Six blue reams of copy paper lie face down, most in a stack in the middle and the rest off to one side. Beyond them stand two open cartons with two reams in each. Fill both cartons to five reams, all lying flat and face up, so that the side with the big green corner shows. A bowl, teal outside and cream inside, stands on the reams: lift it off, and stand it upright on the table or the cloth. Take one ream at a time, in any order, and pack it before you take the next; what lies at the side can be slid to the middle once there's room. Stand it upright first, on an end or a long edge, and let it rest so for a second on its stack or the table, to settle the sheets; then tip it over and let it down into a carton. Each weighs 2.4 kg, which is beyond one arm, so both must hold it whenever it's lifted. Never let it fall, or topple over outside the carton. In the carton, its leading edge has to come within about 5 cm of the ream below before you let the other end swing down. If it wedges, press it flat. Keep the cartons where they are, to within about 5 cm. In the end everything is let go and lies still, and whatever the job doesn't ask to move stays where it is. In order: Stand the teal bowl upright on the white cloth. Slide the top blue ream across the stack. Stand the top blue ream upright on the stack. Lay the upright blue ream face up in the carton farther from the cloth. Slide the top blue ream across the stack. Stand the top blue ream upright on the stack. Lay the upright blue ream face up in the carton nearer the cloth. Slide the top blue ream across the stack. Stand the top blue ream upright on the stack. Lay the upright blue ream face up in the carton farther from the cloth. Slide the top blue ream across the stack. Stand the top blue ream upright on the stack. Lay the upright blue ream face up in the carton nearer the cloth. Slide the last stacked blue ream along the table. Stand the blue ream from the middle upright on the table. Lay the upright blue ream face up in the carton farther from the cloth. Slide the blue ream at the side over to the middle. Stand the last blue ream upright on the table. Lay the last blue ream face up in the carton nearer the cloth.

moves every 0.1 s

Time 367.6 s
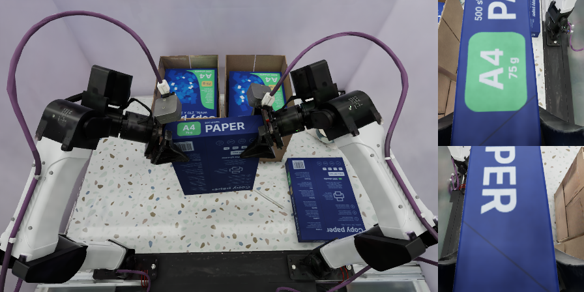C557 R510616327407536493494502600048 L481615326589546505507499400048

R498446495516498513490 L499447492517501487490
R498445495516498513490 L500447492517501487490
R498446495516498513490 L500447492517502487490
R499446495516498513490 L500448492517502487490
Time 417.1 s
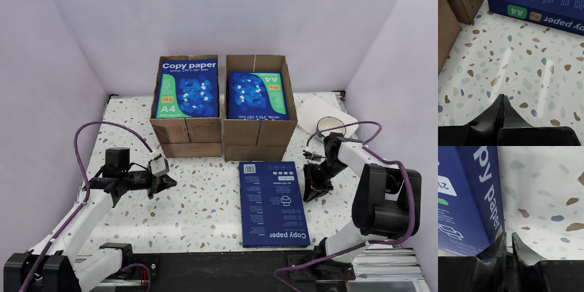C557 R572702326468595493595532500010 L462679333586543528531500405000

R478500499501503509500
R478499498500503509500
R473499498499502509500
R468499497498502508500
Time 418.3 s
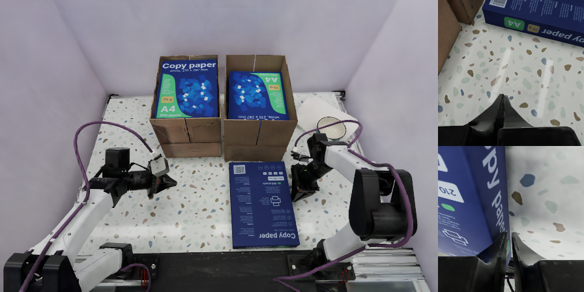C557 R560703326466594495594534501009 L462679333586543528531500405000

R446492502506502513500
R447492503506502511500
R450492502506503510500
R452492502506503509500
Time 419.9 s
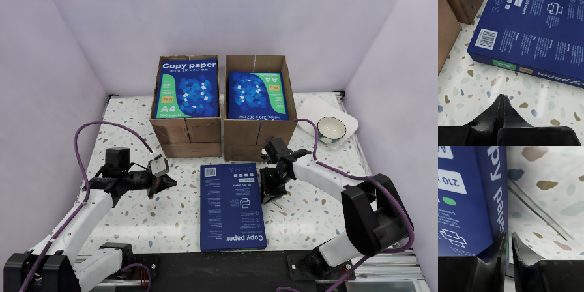C557 R534703325469595503595531504009 L462679333586543528531500405000

R448487514506501516500
R446487515506501516500
R452487515506501515500
R459487515506501515500
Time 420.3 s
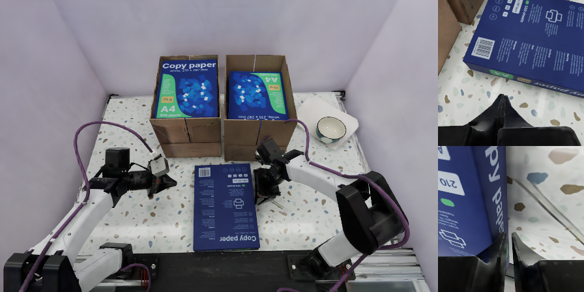C557 R529703324468595503595532504009 L462679333586543528531500405000

R474489513506501511500
R485492512506501509500
R489493511506501508500
R494494510505501506500
R497495508505501505500
R500496507504501504500
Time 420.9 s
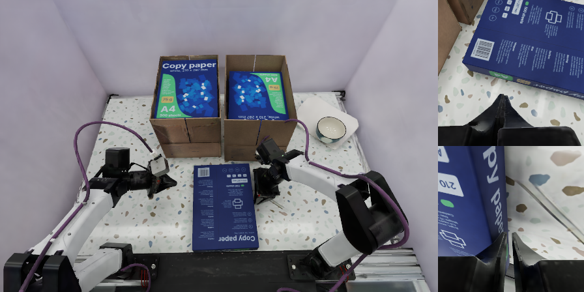C557 R529703325468595503595532503010 L462679333586543528531500405000

R502497506504501502500
R504497504504500501500
R505498502503499501500
R507498501503499500500
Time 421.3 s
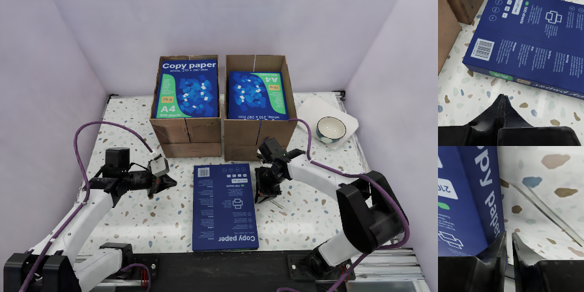C557 R530703326468595504595532502010 L462679333586543528531500405000

R508499500503500499500
R505499500
R503499500
R502498500
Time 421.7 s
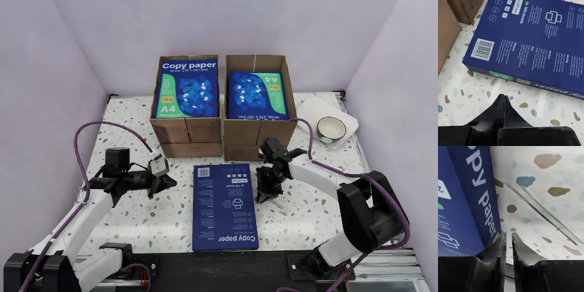C557 R531703326469595503595531502010 L462679333586543528531500405000

R501498500
R501498499
hold
hold
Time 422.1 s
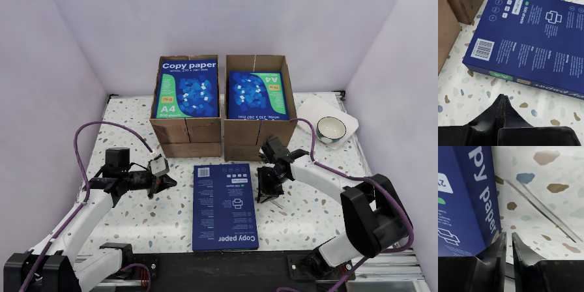C557 R532702325469595505595531503010 L462679333586543528531500405000

R500502500
R499503502
R499502503
R499501503
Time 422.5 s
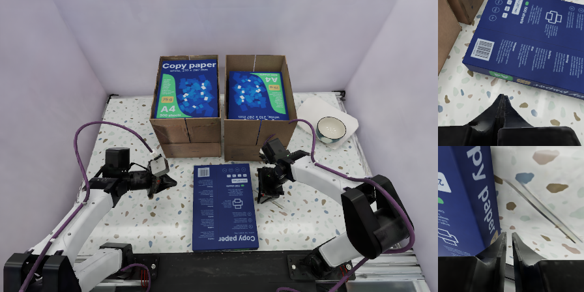C557 R532703325468595506595532503010 L462679333586543528531500405000

hold
hold
hold
hold
R500500497500493503500 L501504500493497497514
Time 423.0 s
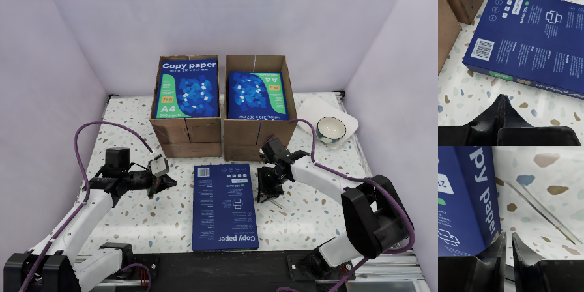C557 R532703326468595507595532504010 L462679333586543528531500405000

R500499496501485506500 L502508500487494494505
R499499494503479508500 L503511500481491491500
R497498491503475511500 L504513500479490489500
R495497489503474512500 L505515498477490488505
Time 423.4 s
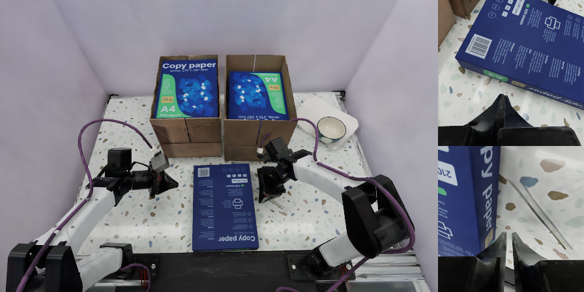C557 R533702326463593504591536520010 L463682333587542527536483408000

R494497489504473513500 L505514498477489487505
R494496488505473514500 L505513499477489486505
R494496487505473515500 L504512500477489486505
R494495487506473516500 L504511501478490486505
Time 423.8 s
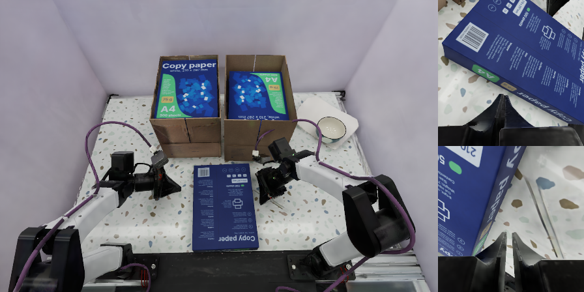C557 R533702324453588500580543542010 L465687332589538526542459419001

R493494488506474517500 L504510501478490486505
R493494488507474517500 L504510501478490487505
R492494488507474518500 L504510500478491487505
R492495489508475518500 L504509501478491487500
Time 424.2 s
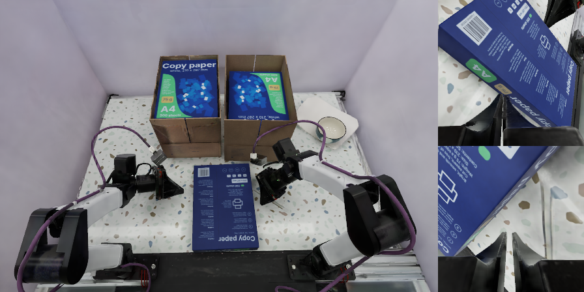C557 R533701323443582495562547563010 L467691332590534526543438434003

R492496489508476519500 L504510501477492487500
R492498490509477519500 L504509500477492487500
R492498491509478520500 L504508501478493487500
R491498495511479520500 L503508500478493488500
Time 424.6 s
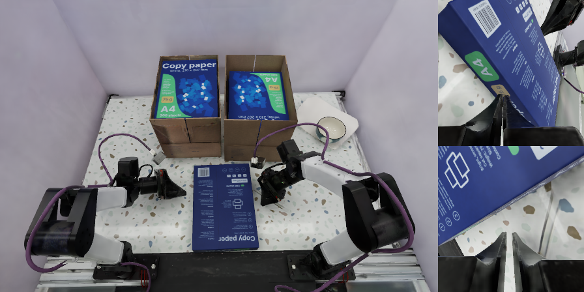C557 R533702323433574491541547578010 L468695331592530525539420455003

R490498498512480521500 L503507500478493488500
R489499500514481522500 L502507500478494489500
R489499503515482523500 L502507499477494489500
R488499505517483523500 L502507499477494489500
